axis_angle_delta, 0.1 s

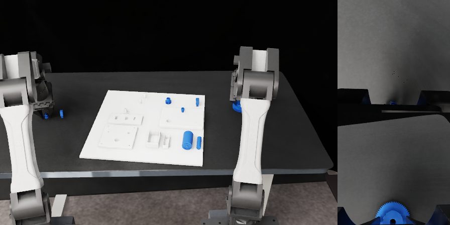R 526 -365 23, 70 -15 -70, -21 -98 1, 43. L 500 344 13, 50 9 -86, 19 -98 0, 24. Camera -542 -43 776, 81 -4 -59, -5 -100 0

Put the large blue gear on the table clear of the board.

right position: 0.4 0.4 2.3; rotation: -0.16 -0.96 0.23 2.3; gripper: 4.3
left position: 0.6 -0.2 2.8; rotation: 0.22 -0.98 0.01 3.8; gripper: 2.3
